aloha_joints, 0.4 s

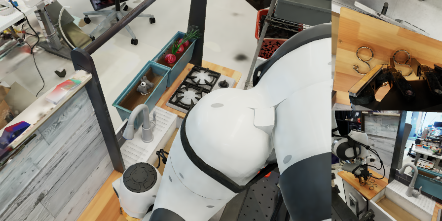R joints 23 54 -3 -116 20 175 -22, 534 168 20, 8 3 -100, -40 92 0, 40. Camera 342 324 834, 34 -55 -76, -85 -53 0
[0.395, 0.947, -0.045, -2.017, 0.353, 3.053, -0.388, 0.45]

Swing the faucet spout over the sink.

[0.404, 0.872, -0.059, -2.068, 0.354, 3.026, -0.388, 0.52]
